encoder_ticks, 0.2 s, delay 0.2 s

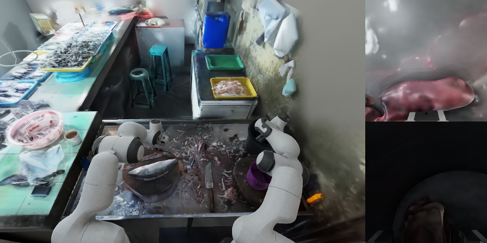R joints -28 72 8 -52 9 112 -20, 694 -572 63, -7 32 -94, 59 -75 -30, 58. L joints -7 56 -3 -91 4 136 42, 630 207 21, -17 3 -98, -16 -99 0, 0. Camera -86 -12 1129, 68 2 -73, 4 -100 1
1733,2869,2136,1456,2146,3324,1816,58,1963,2682,2010,1018,2092,3599,2527,0

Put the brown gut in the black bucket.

1723,2708,2138,1371,2156,3241,1838,59,1963,2682,2010,1018,2092,3599,2527,0
